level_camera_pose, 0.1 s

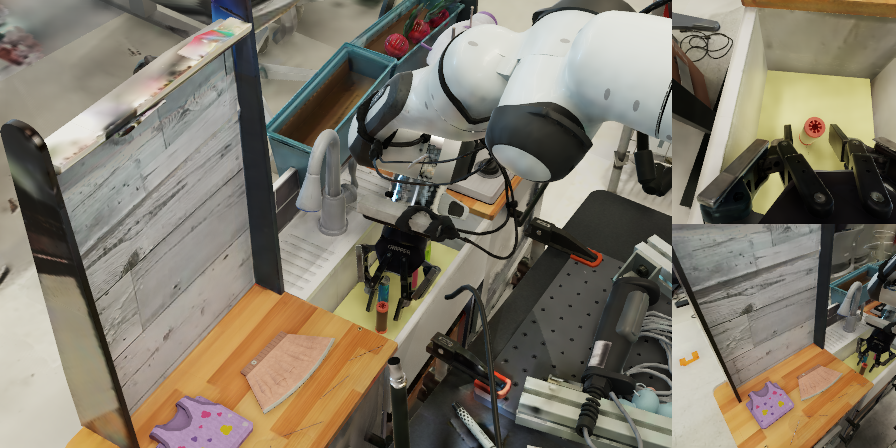R 78 1118 1012, -26 79 -56, -91 0 42, 44. Camera 1050, 0 68 74, 100 0 0
R519779503474579444409500542044

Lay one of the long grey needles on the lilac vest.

R519773503474579444409500542045
